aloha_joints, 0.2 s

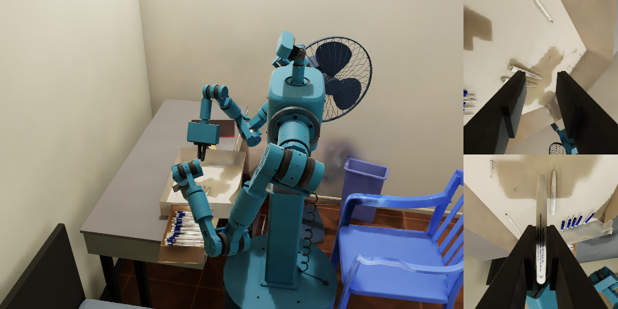R joints 133 -98 55 104 45 -114 -9, 390 -104 156, 4 49 -87, -96 25 10, 9. L joints -110 -88 142 -109 -37 79 -94, 422 32 96, 5 -67 -74, 49 -63 60, 28. Camera 36 1492 1290, 11 -82 -56, -99 -13 0
[-1.927, -1.529, 2.487, -1.903, -0.647, 1.387, -1.641, 0.38, 2.320, -1.711, 0.960, 1.821, 0.788, -1.992, -0.160, 0.12]

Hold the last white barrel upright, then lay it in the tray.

[-1.904, -1.424, 2.448, -1.940, -0.709, 1.210, -1.315, 0.39, 2.277, -1.714, 0.940, 1.806, 0.692, -1.791, -0.170, 0.07]
